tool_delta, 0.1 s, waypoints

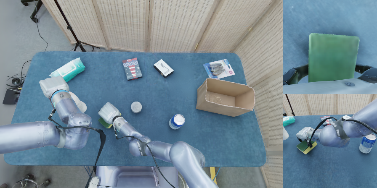R -167 826 187, -10 99 -13, -82 0 58, 57, tips -11 95 115, -24 144 132, -26 82 77, -42 82 68, -57 81 56. L -319 599 230, 0 100 0, -51 0 86, 36, tips 7 96 114, 24 128 139, 34 78 102, 40 80 69, 56 80 59. Camera 854, 1 93 37, 100 -1 0

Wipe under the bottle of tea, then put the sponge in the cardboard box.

R546487509501502499455t500499501i500500500 L499500500500500502464t500500500i500500500
